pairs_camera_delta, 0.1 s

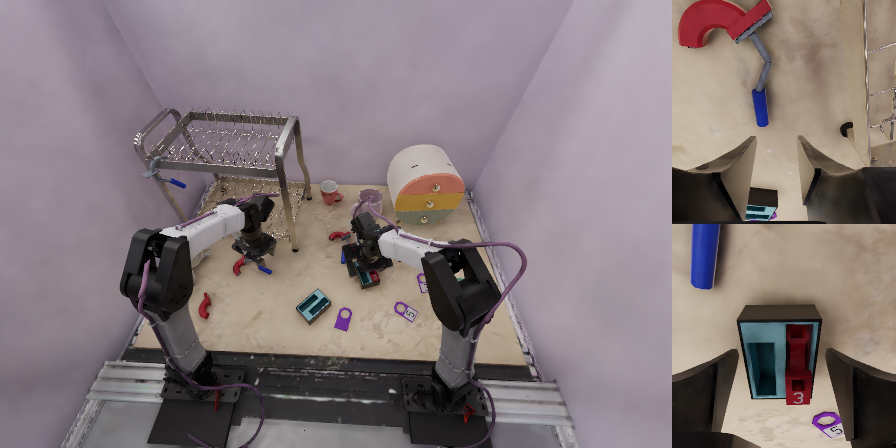R 101 156 872, -8 34 94, 96 -22 16, 87. L -230 112 861, -17 50 85, 46 -73 51, 40. Camera 801, -1 -63 -78

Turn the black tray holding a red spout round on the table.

R: grip=+1 | L: position x=-3 y=+13 z=-7 rotation rx=-3.5 ry=-1.0 rz=+0.1 grip=-1
